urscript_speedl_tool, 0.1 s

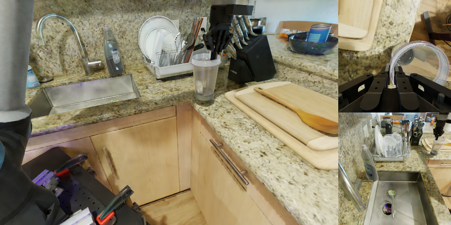R 157 168 616, -8 100 -5, -83 -9 -55, 7. Camera 509, -3 54 84, 100 6 0

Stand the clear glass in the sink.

speedl(in_tool([-0.558, 0.285, -0.080, 0.00, 0.05, -0.57]), a=5)
rq_move(254)
